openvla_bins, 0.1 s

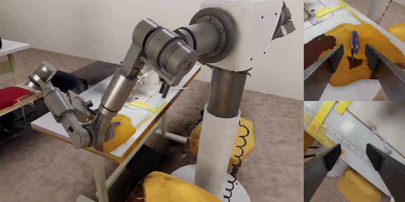R 64 -44 1328, -32 87 37, -21 -45 87, 55. L -244 85 1044, 64 49 59, 39 45 -80, 45. Camera 655, 1 -87 -49

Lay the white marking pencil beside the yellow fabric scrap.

145 117 144 132 137 119 149 128 128 128 128 128 128 119
